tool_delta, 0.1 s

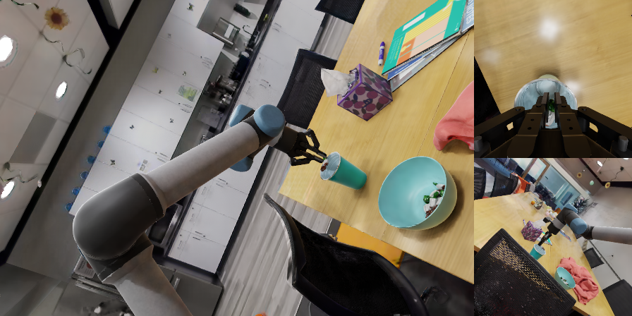R -240 418 825, 0 100 0, 99 0 17, 7. Camera 568, -40 21 90, 46 89 0

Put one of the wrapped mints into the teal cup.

R498502505500500500493
